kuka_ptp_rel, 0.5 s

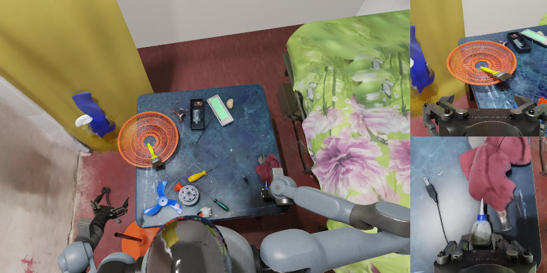R joints -20 10 -58 118 117 -24 46, 256 -340 31, 9 -1 -100, -10 -99 0, 36. L joints 110 -79 -74 -136 -13 34 45, 296 331 228, 77 -22 -60, -29 -96 -3, 103. Camera 55 -35 1287, 40 -3 -92, -11 -99 -2

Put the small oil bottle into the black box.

R: PTP_REL {A1 0.87, A2 -1.85, A3 0.77, A4 2.03, A5 1.22, A6 -1.09, A7 0.70}
R: GRIP(0.0)
